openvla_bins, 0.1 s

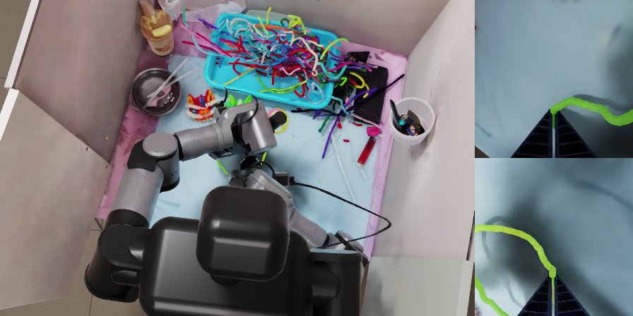R 32 46 1692, 5 -16 99, 0 99 16, 5. L -57 -6 1705, -39 22 89, 88 -18 43, 5. Camera 1706, 0 -15 -99

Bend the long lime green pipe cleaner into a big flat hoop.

127 128 129 129 125 127 0 128 129 129 128 126 125 0
